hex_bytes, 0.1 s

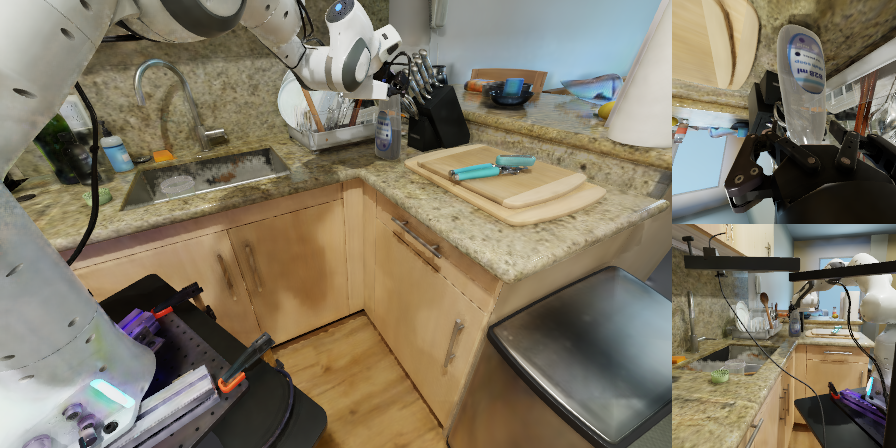R 167 147 969, 45 61 65, -82 -1 57, 89. Camera 513, -3 55 84, 100 6 0

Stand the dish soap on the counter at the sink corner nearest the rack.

8008008008068047F72ED
